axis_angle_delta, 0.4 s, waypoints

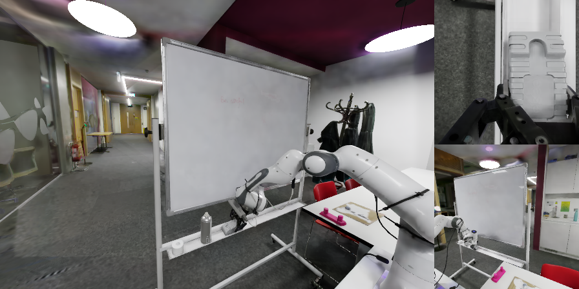R 688 249 -38, 24 36 -90, 97 -1 26, 56. Camera -43 806 639, 86 -49 -14, -49 -87 4

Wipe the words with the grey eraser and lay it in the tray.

position: 0.0 0.0 0.0; rotation: 0.06 0.63 0.78 0.1; gripper: 8.8
